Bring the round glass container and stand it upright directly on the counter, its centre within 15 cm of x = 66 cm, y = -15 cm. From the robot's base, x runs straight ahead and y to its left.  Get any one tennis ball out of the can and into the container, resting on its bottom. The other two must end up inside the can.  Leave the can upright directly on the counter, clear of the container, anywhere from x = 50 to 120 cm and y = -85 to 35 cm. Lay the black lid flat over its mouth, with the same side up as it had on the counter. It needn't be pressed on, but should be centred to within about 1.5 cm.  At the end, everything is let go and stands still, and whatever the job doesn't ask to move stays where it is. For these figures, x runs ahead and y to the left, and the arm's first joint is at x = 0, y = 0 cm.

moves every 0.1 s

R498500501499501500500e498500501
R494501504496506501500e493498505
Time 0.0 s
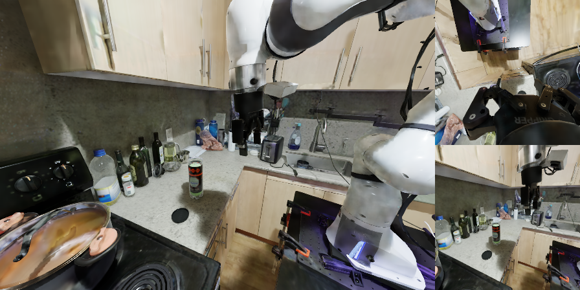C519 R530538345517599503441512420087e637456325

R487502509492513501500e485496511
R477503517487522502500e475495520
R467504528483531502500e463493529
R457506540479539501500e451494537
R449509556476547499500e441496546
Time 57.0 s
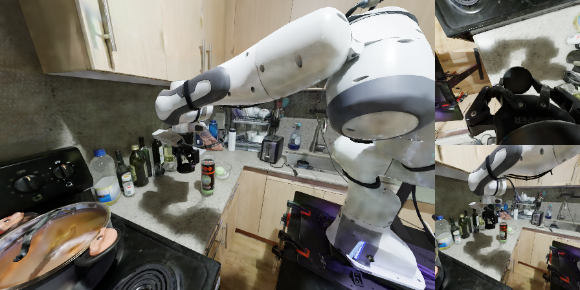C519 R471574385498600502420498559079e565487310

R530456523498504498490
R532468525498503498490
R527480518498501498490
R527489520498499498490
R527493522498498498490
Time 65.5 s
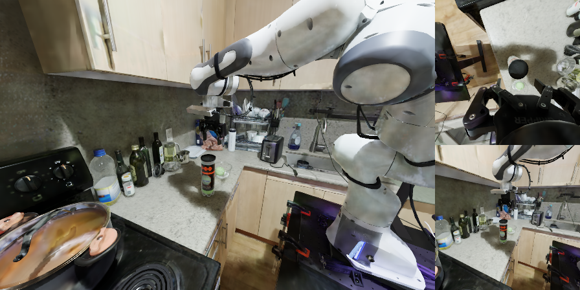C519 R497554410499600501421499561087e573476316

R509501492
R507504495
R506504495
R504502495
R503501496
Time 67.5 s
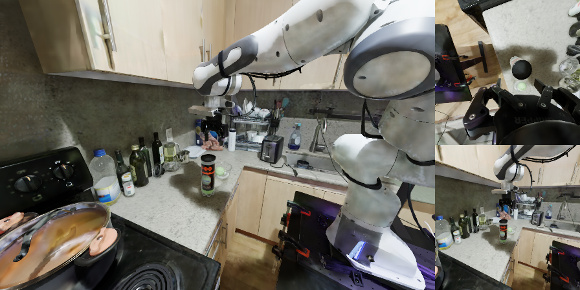C519 R500555408499600500421500562087e576474316

hold
hold
hold
hold
hold
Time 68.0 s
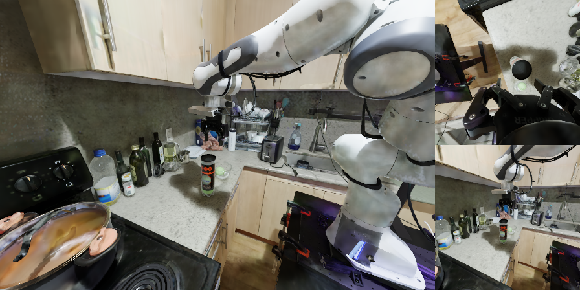C519 R500555408499600500421500562087e576474316

done
